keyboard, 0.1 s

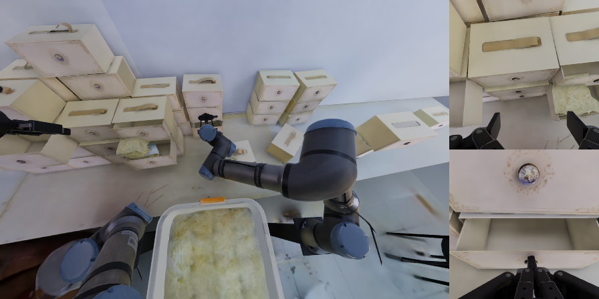R -87 688 536, -9 77 64, 99 0 14, 0. L -538 350 250, -5 88 47, 100 2 6, 88. Camera 785, 4 87 49, 100 -4 0

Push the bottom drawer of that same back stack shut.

R> a1 w5
